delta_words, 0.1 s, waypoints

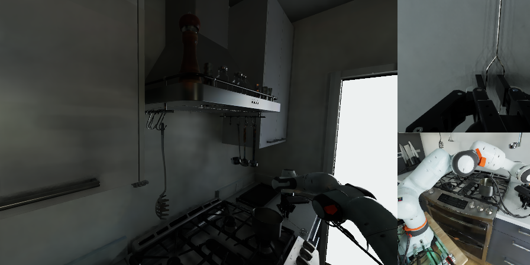R 635 686 1084, 0 100 1, -99 0 -11, 22. Camera 703, 0 9 100, 100 -2 0

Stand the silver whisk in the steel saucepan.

R left 18 up 88 near 16 tipaway 7 ccw 5 tipleft 7 close 22
